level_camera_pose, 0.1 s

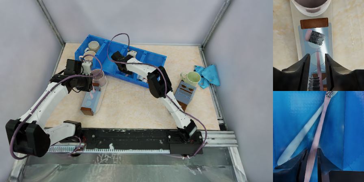R -32 851 649, 25 73 63, 93 0 -36, 18. L -262 736 439, 16 82 55, 97 -4 -23, 26. Camera 874, 2 87 49, 100 -2 0
R492713412525573563593500464018 L434684360516582555597496477026

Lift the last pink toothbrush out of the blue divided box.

R492714412525574563593500464000
